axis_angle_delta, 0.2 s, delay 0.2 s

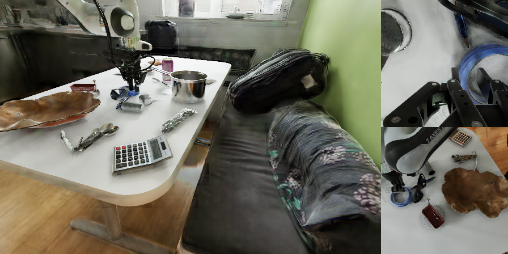R 734 227 32, -3 1 -100, -26 97 1, 30. Camera 266 -499 319, 67 54 -50, 65 -76 4

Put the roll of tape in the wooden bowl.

position: 0.8 0.2 -1.5; rotation: -0.17 -0.98 0.05 1.0; gripper: 3.1
